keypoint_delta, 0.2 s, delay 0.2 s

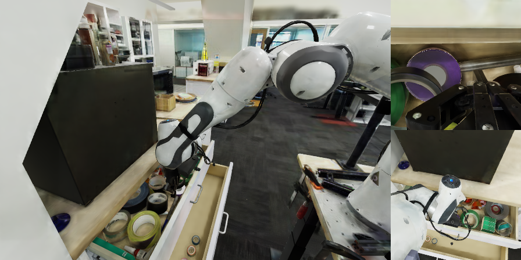R -84 586 507, 4 99 -15, -34 -13 -93, 0. Camera 469, 1 45 89, 100 -3 0

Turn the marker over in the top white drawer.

R509506497509500502509500502
